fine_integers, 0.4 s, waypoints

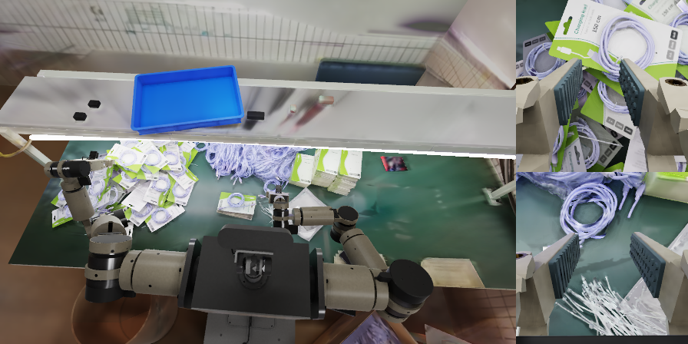R 438 -81 92, 54 0 -84, -1 -100 -1, 42. L 477 696 218, 60 0 -80, 0 -100 0, 29. Camera -107 -5 1242, 50 2 -87, 7 -100 2
43800,-8126,9154,-30118,254,-8856,4150,47727,69593,21831,29779,26,9992,2943

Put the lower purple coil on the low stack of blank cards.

47480,-3062,5728,-29287,-1604,-10452,3576,47724,69614,21829,29778,29,9996,3018
